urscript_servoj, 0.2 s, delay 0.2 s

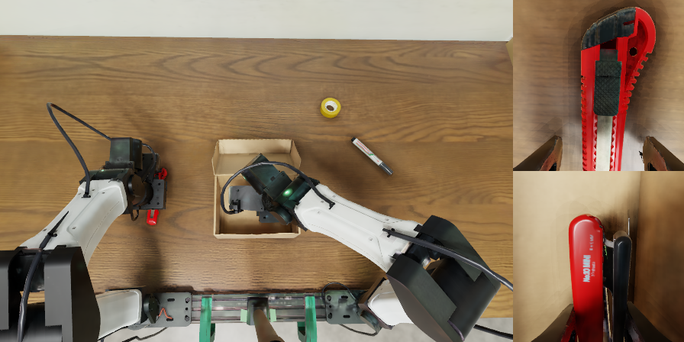R joints 45 96 52 -28 4 -49, 250 -18 34, 26 16 -95, 96 1 26, 28. L joints 2 87 40 -32 2 4, 260 261 18, 18 -1 -98, -2 -100 1, 52. Camera 60 29 788, 33 -4 -94, -1 -100 3
servoj([0.7861, 1.6825, 0.9147, -0.4855, 0.0710, -0.8514]) # right
rq_move(179) # right
servoj([0.0337, 1.5187, 0.7021, -0.5645, 0.0296, 0.0661]) # left
rq_move(114) # left

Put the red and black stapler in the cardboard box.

servoj([0.7860, 1.6784, 0.9009, -0.4858, 0.0735, -0.8402]) # right
rq_move(255) # right
servoj([0.0228, 1.5152, 0.6880, -0.5677, 0.0186, 0.0627]) # left
rq_move(115) # left
